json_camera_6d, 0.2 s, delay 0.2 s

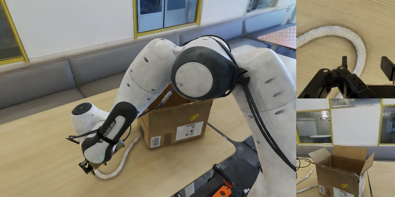R -219 308 820, 2 81 59, -65 46 -61, 56. Camera 790, 0 -82 -58
{"arm": {"position": [-0.219, 0.308, 0.820], "rotation": [0.758, 0.376, -0.532, -0.652, 0.458, -0.605], "gripper": 0.056}}

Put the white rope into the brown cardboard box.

{"arm": {"position": [-0.224, 0.334, 0.840], "rotation": [0.758, 0.385, -0.526, -0.652, 0.452, -0.608], "gripper": 0.056}}
